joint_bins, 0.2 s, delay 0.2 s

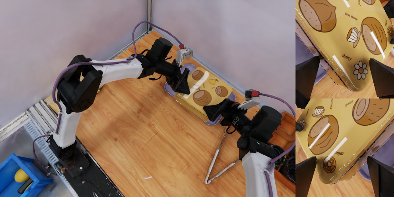R joints 18 135 108 -6 -42 11, 533 -6 118, 39 83 -40, 66 -55 -52, 86. L joints -4 124 90 -1 45 -10, 532 145 118, 53 -74 -41, -51 -67 54, 86. Camera 156 2 764, 31 30 -90, 71 -71 0

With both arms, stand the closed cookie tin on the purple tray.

129 153 172 111 133 131 255 131 156 179 97 134 137 255
